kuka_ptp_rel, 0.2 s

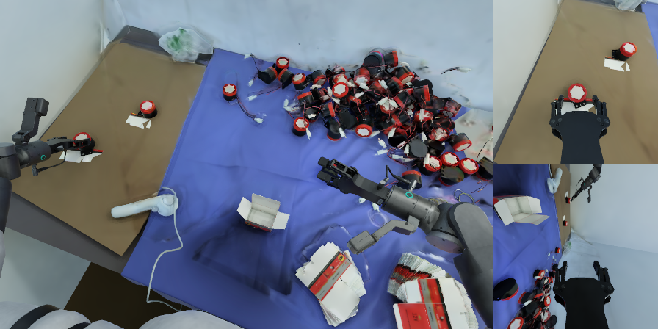R joints 44 55 -51 -98 -33 -45 3, 448 -49 252, 24 96 -14, -10 17 98, 66. L joints 24 59 -36 -75 -47 42 -21, 395 693 71, 68 18 -71, 26 -97 0, 71. Camera 115 14 807, 45 16 -88, 34 -94 0

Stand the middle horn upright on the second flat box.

R: GRIP(66.0)
L: PTP_REL {A1 6.32, A2 -1.01, A3 -9.83, A4 -6.17, A5 0.24, A6 5.61, A7 -1.53}
L: GRIP(72.4)
